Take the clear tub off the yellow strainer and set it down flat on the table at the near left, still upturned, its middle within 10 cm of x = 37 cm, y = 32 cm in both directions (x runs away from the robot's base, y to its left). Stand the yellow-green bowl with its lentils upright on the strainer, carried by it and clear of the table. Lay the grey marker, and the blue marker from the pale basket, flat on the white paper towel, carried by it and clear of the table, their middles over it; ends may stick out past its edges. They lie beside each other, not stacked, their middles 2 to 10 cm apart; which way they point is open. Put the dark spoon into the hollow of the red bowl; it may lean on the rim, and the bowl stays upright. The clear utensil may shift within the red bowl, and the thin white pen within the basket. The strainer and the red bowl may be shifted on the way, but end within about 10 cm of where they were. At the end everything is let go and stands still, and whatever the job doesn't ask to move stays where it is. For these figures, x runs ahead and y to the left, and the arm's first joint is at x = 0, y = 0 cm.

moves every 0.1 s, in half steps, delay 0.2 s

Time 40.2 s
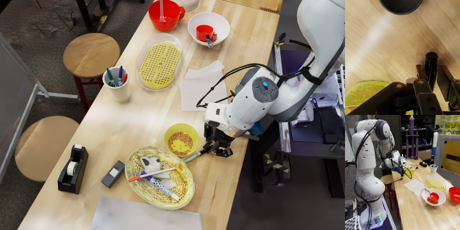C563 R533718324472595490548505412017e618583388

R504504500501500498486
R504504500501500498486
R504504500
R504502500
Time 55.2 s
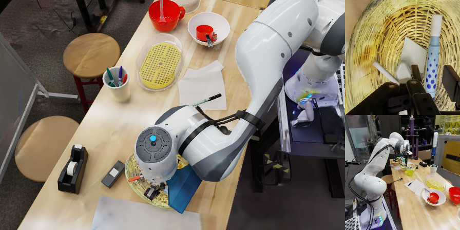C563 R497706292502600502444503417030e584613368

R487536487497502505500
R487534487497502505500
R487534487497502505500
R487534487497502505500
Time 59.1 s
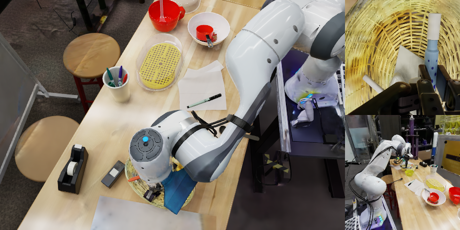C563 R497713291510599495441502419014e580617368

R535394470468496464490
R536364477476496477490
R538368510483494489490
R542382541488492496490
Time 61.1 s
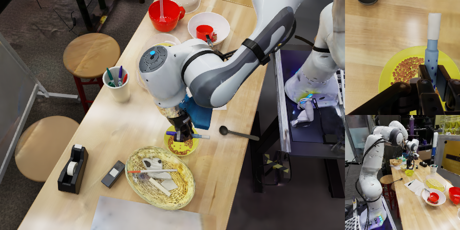C563 R518697330527596490478496402014e599591391

R536492612501464525490
R536492612499464524490
R536490613499466524490
R534490612501466525490
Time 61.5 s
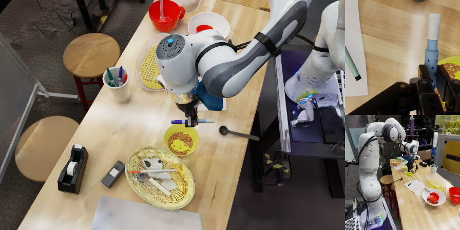C563 R523700344522597494495495400014e608586393

R535490611501466525490
R536490609501464525490
R534490608502464523490
R534492608502464523490
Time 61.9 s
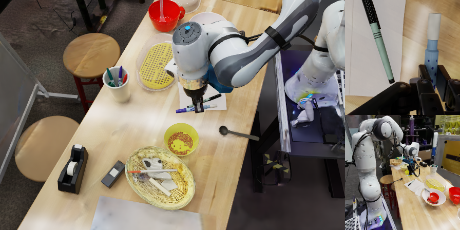C563 R527703358516599497512495401014e617582394

R532496607500466522490
R531500604500466522490
R522492578499476520490
R518502563500482518490
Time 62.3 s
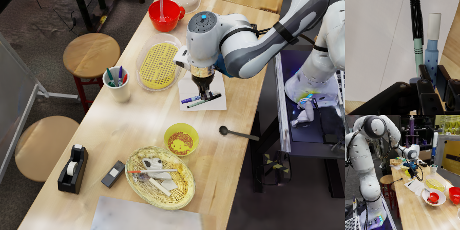C563 R531707372510600499528497404014e625580395

R513508546501486516490
R509514540500488513490
R506514538500490513490
R500508536501492512490
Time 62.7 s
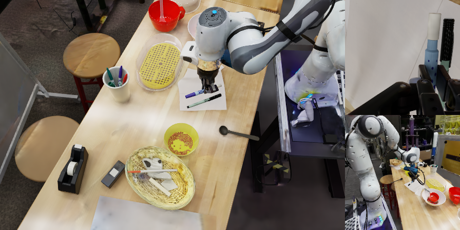C563 R535711381506600500536498407014e629579396

R498504532499494511490
R494500526499494511490
R490500520499496511490
R488500516500496509490
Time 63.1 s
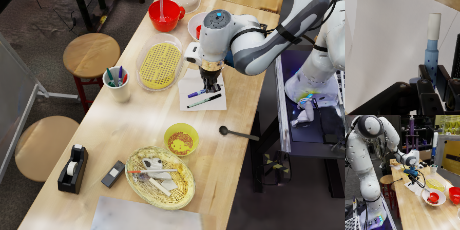C563 R537715384504600500539499408014e628579396

R487500513500496509490
R487498513500498509490
R487498513498498508490
R487492513498498508490
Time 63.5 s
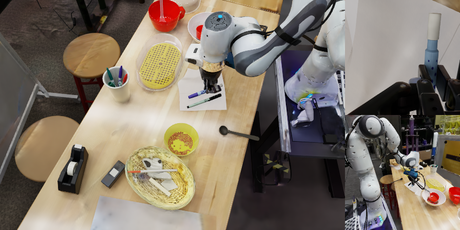C563 R537718385504600500539499408014e627579396

R487492513499498506490
R488492514499498506490
R488492514499498506490
R488490514499498506490
R488490514499498506490
R489492513499498506490
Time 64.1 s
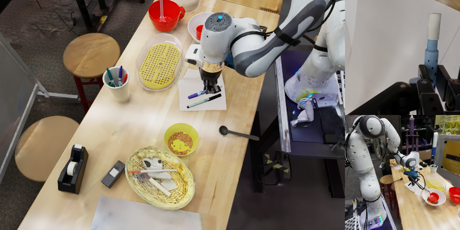C563 R537718385503600500540499408014e627580396

R492492507
R496492503
R501492498
R501492498
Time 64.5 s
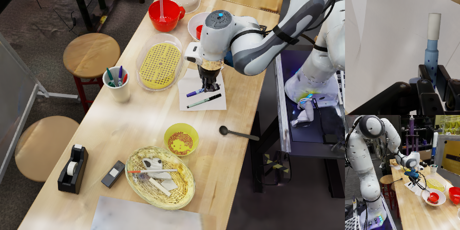C563 R536718386501600500540499408014e627580397

R504492497
R504492497
R504494497
R504496497
R504498497
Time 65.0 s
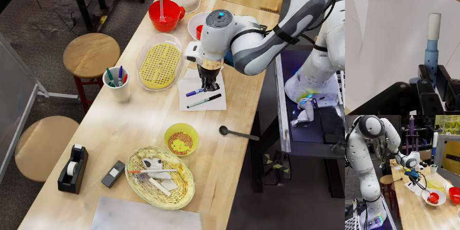C563 R535718387500600500541500409014e627579397

R502500496
R502500496
R502500496
R502500496
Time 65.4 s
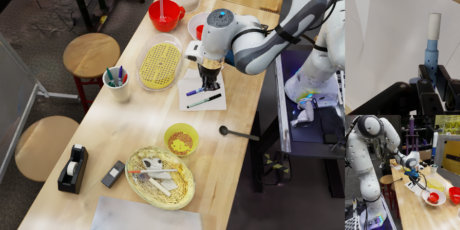C563 R536717387500600500541500409014e628579397

R502500496
R502500496
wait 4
R500500500500500500522
R500498500500500500522
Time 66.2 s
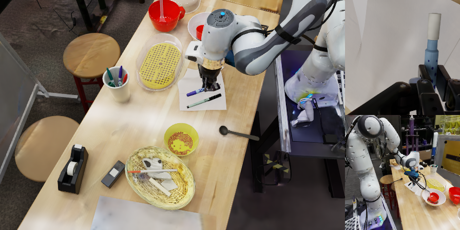C563 R536717386500600500540500409014e628579397

R500498500500500500521
R500498500500500500513
hold
hold
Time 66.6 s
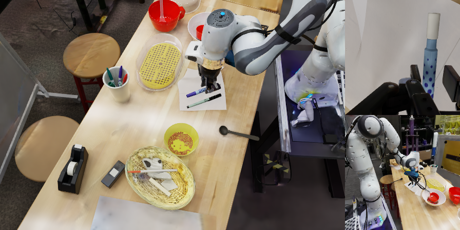C563 R536717386500600500540500409033e628579397

hold
R510456489500506500505
R517414479501510503505
R536388453500522509500
R551376434500532513500
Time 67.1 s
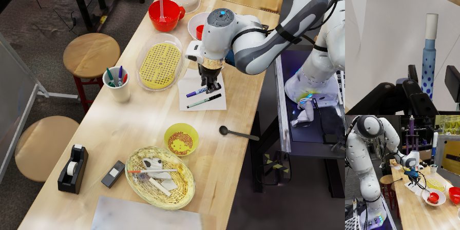C563 R536716386500600499540499408038e631579396

R564400424501536516500
R574430427502536514500
R574456436502536514500
R553476461502528510500
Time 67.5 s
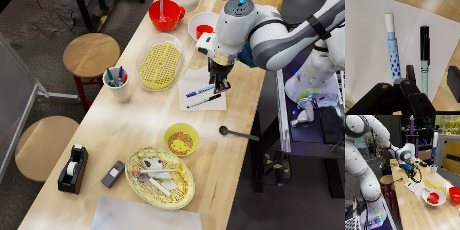C563 R542700375495600498528499404040e648579394

R548488461502528510500
R549496455502528510500
R556500441501532512500
R544498452502524510500
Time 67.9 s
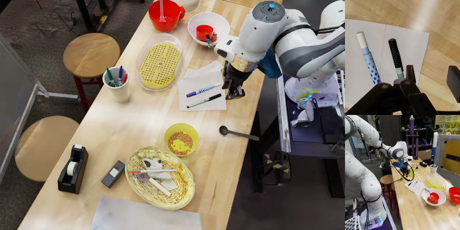C563 R551695367490600499515501401040e663581392

R543496450501524512500
R544496448500526513500
R547498441500530513500
R537498451501524512500
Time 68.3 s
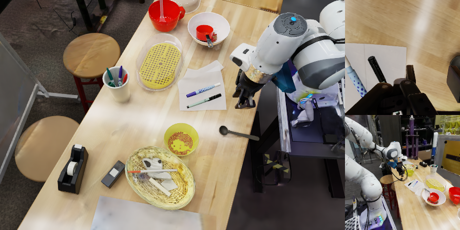C563 R559695358487599501504501400040e671584392

R532498458501522512500
R527496464499520511500
R524498465498518508500
R522498469498516508500
